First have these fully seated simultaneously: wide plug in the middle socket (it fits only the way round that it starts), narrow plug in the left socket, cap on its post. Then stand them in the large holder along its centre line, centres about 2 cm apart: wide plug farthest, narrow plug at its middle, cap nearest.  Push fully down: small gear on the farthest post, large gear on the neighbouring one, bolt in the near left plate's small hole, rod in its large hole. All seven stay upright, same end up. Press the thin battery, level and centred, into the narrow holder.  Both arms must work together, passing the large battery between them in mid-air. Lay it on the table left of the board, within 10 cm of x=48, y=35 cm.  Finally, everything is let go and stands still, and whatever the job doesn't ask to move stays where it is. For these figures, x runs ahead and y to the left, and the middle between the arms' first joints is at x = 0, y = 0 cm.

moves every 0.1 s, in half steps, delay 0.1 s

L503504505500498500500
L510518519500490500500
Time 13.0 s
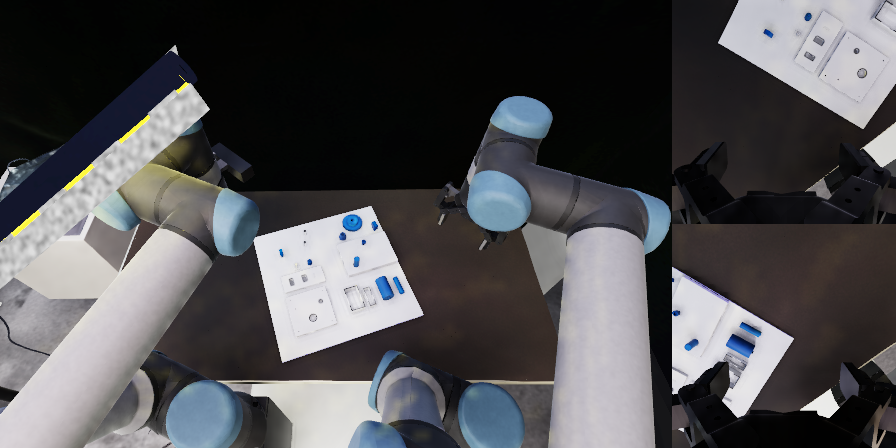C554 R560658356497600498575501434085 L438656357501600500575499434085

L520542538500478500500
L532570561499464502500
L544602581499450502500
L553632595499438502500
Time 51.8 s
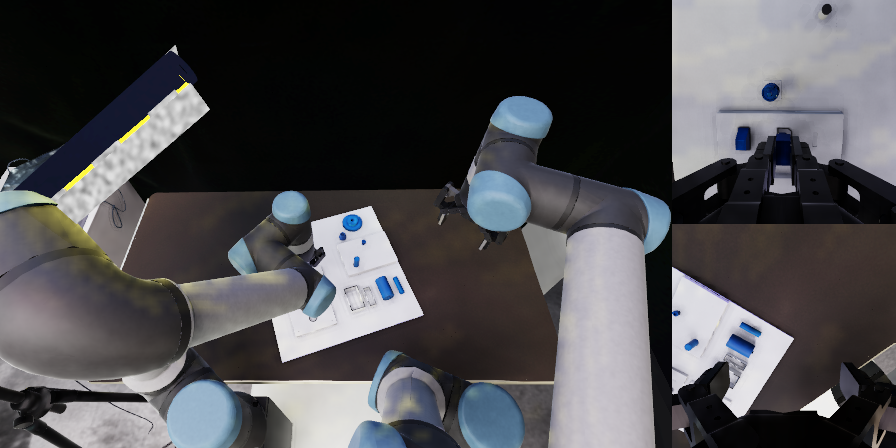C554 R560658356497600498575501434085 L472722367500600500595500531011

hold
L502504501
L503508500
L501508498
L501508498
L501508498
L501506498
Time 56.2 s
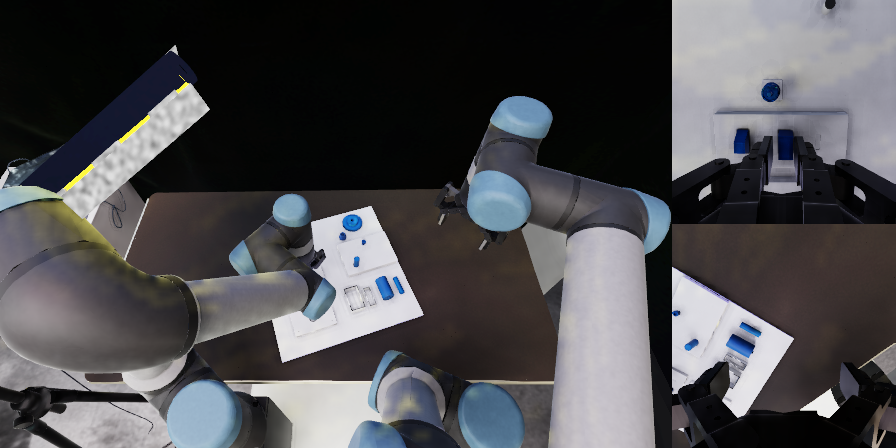C554 R560658356497600498575501434085 L472724366499600500595501531018

L502472504
L502478504
L502484504
L503490503
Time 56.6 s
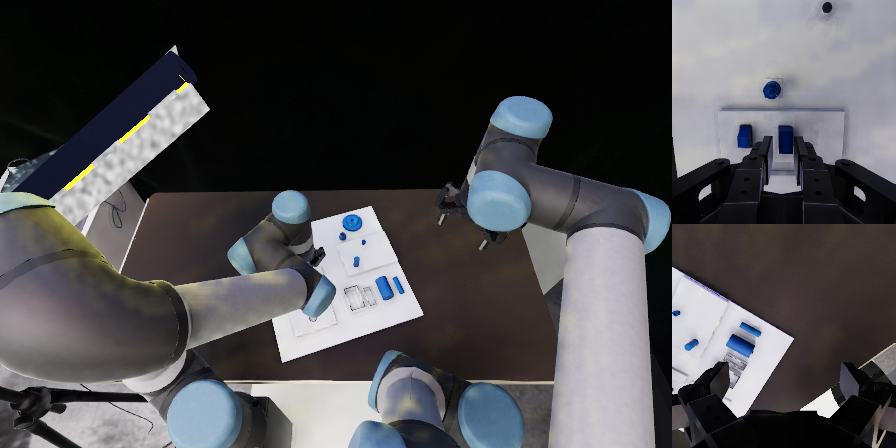C554 R560658356497600498575501434085 L472721366499600500595501531018

L503492503
L503494503
L502496501
hold
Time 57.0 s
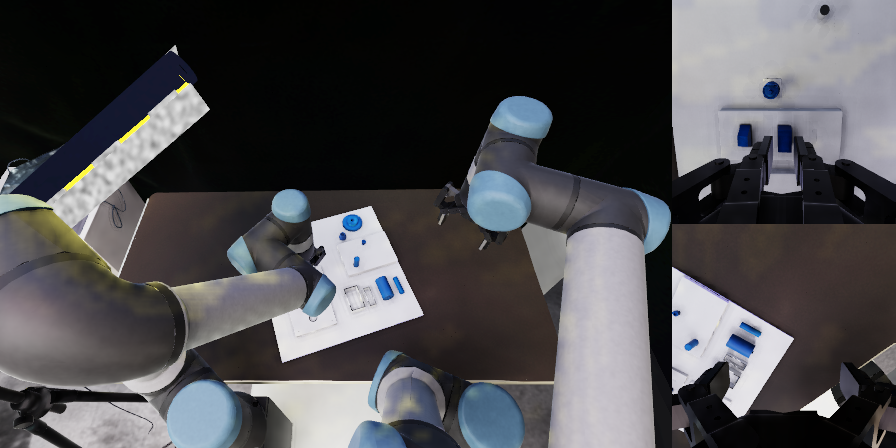C554 R560658356497600498575501434085 L472720367500600500595500531018

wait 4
L488500521
L463498563
L449496582
L454498573
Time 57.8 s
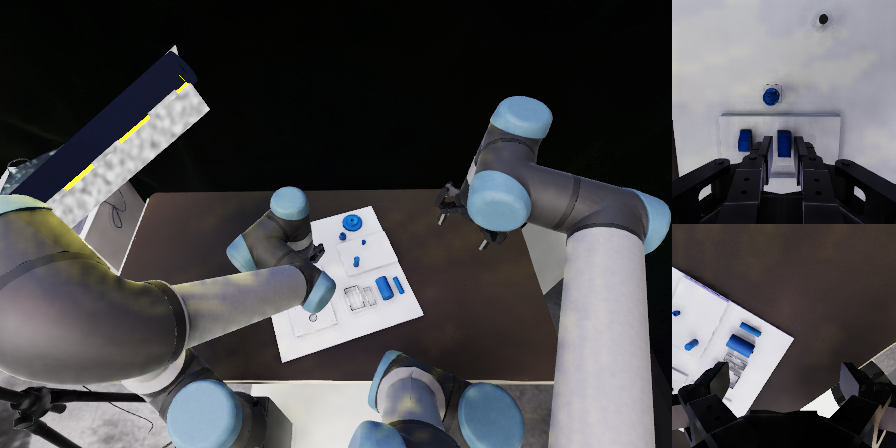C554 R560658356497600498575501434085 L470719371500600501595500531018

L463500553
L477502530
L487502515
L492502506
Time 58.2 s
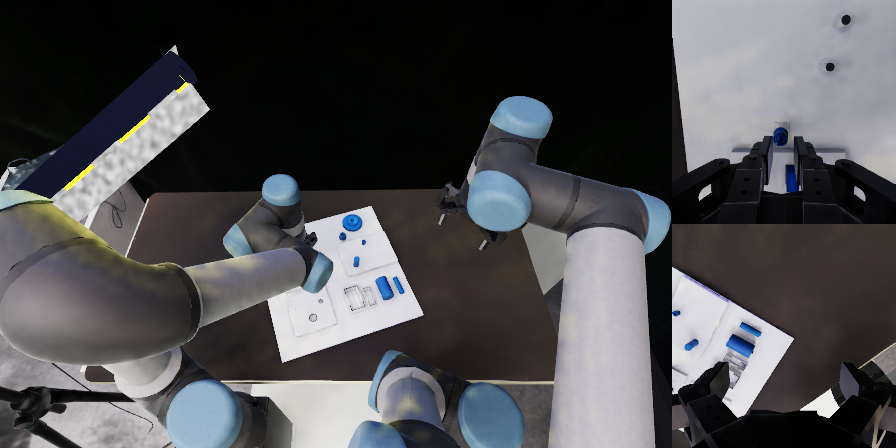C554 R560658356497600498575501434085 L466719377500600501595500531018

L495502503
L497502500
hold
hold
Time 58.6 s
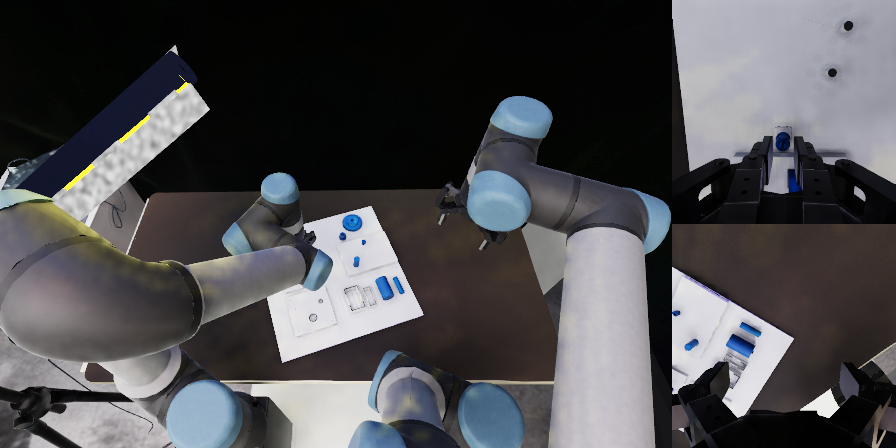C554 R560658356497600498575501434085 L466719377500600500595500531018

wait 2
L500506500
L499518502
L500522503
L499520502
L499516502
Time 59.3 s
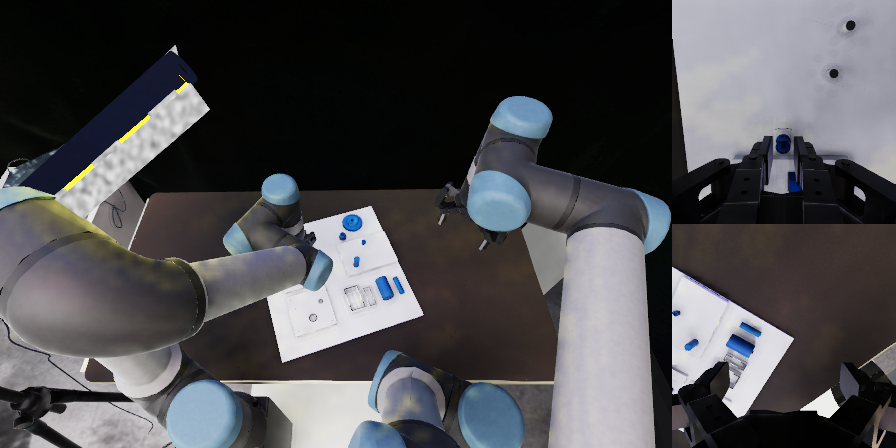C554 R560658356497600498575501434085 L466721378500600500595500531018

L500510500
L498506499
hold
hold
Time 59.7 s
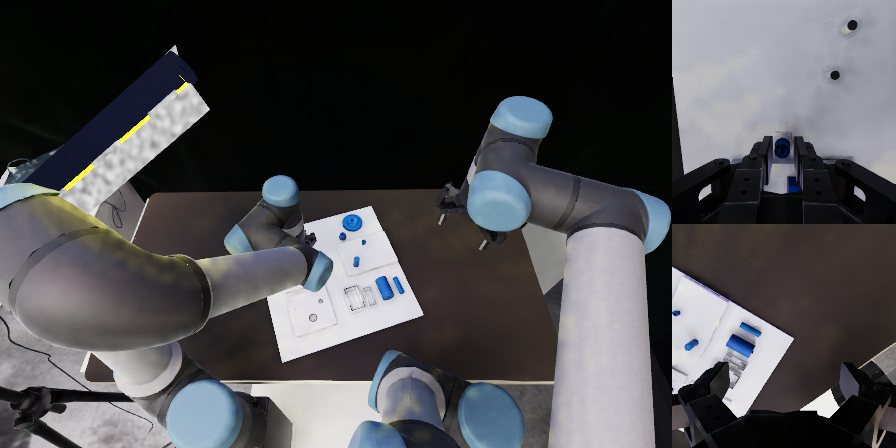C554 R560658356497600498575501434085 L466722378500600500595500531018

hold
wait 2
L500500500500500500482
L500500500500500500482
L502498501500500500482
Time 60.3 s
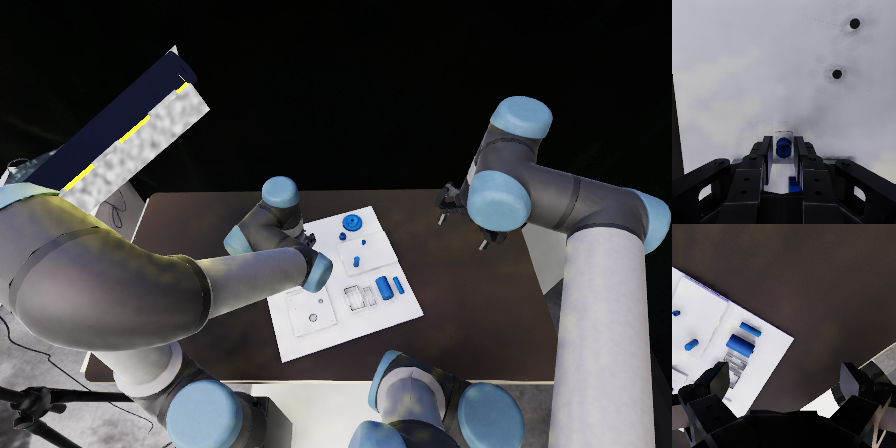C554 R560658356497600498575501434085 L466722378500600500595500531018

hold
L502498501498500499490
hold
L500496500
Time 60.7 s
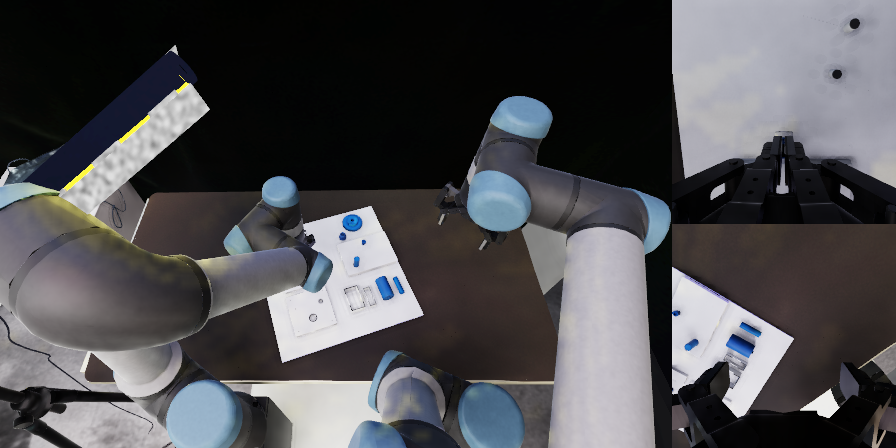C554 R560658356497600498575501434085 L466722378500600500595500531003

L500492500
L500488500
L502484501
L502478501
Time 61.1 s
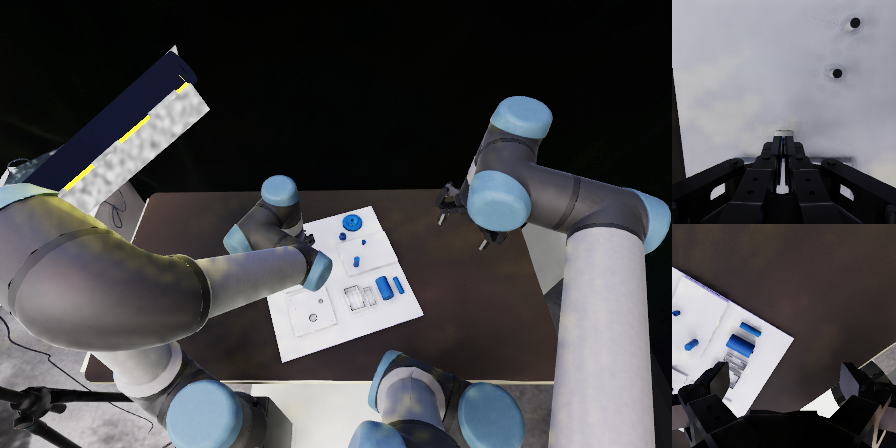C554 R560658356497600498575501434085 L466722377500600499595500531003

L502474501
L500478503
L500482503
L500488503
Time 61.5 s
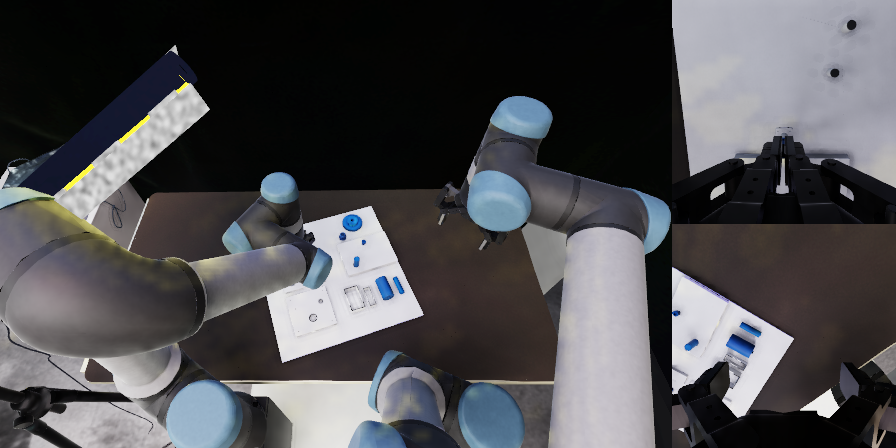C554 R560658356497600498575501434085 L466719377500600499595500531003

L502492501
L502494501
L502494501
L502496501
hold
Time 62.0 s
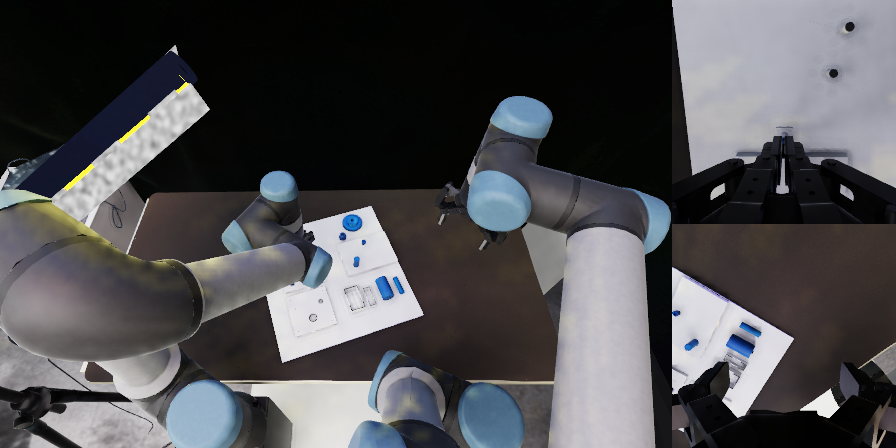C554 R560658356497600498575501434085 L465719378500600499595500531003

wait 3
L515500494
L551500477
L601500452
L649500419
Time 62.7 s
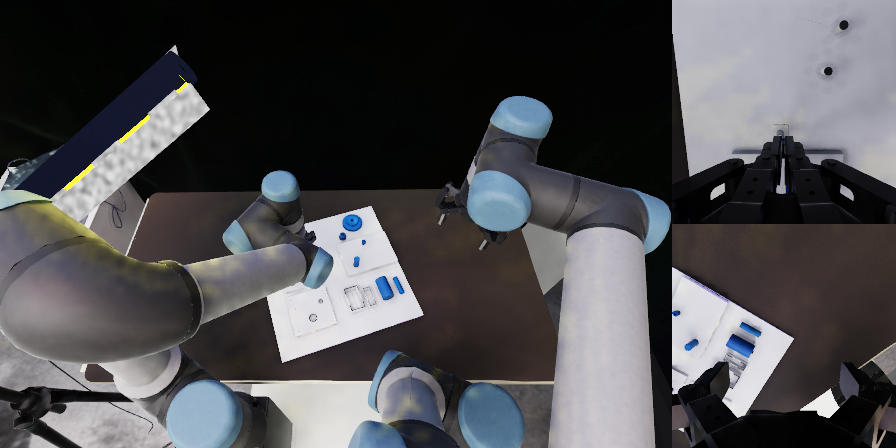C554 R560658356497600498575501434085 L468718377500600500595500531003

L688502386
L704502358
L697502341
L670502345
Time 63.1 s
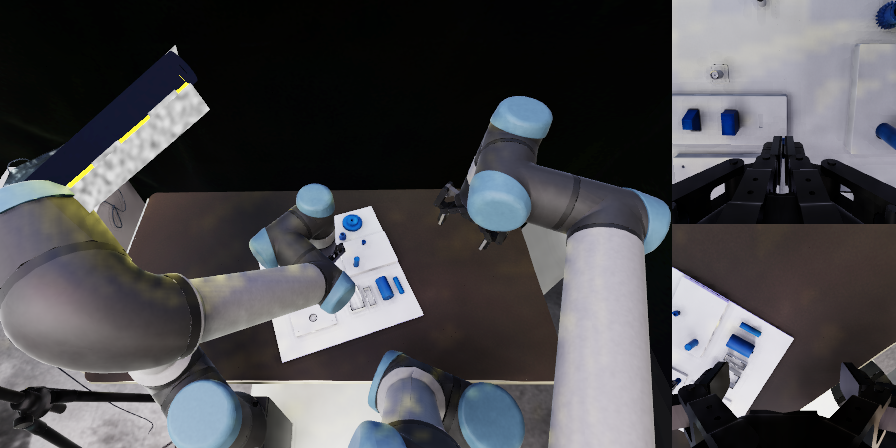C554 R560658356497600498575501434085 L489718365501600500595500531003

L628504370
L582504409
L546504445
L522504471
